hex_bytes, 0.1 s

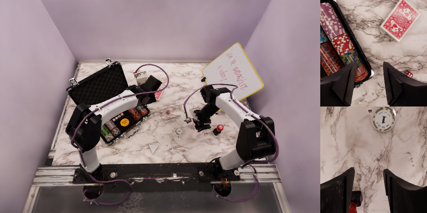R 213 808 364, -43 88 -20, -34 4 94, 48. L -60 776 508, -9 74 67, 96 -10 24, 43. Camera 889, 2 86 51, 100 -2 0

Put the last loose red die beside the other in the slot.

7D87F77E07FA8058066EF7D48A77F87A37F08997D9
